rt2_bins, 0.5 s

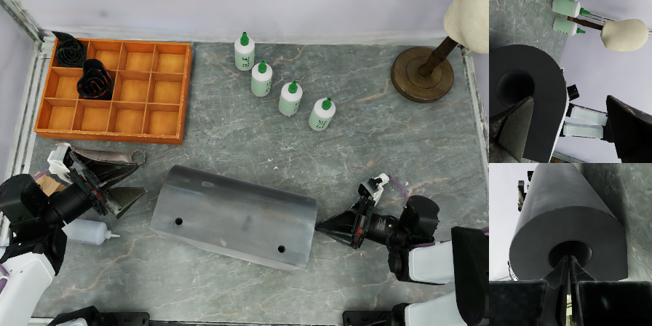R 216 -165 73, 37 91 -18, -32 -6 -95, 0. L 298 225 158, 66 -70 -27, 31 -8 95, 81. Camera 116 2 866, 29 0 -96, -1 -100 0

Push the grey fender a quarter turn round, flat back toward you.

0 128 128 128 128 128 128 255 128 130 143 128 129 128 7
